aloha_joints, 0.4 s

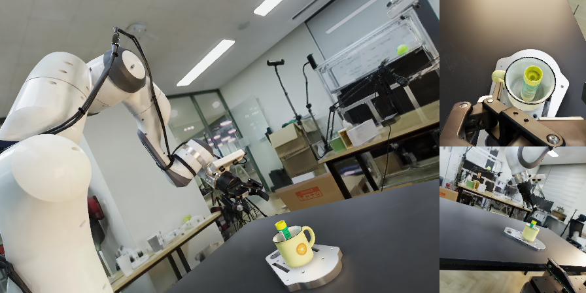R joints 16 36 10 -102 -43 103 -33, 548 87 205, -11 -71 -70, -99 14 0, 84. Camera -60 -474 378, 71 70 6, 65 -62 -44
[0.276, 0.629, 0.170, -1.778, -0.754, 1.796, -0.581, 1.00]

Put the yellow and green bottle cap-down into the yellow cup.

[0.264, 0.625, 0.179, -1.783, -0.754, 1.797, -0.583, 1.00]
